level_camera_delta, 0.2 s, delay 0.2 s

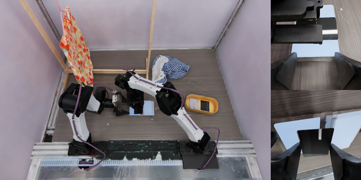R -2 939 422, 24 97 0, 97 -24 0, 53. L -64 943 418, 98 20 0, 0 0 -100, 71. Camera 968, -2 87 50, 100 2 0

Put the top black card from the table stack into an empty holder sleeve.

R501503503500500500489 L500500500500500500499
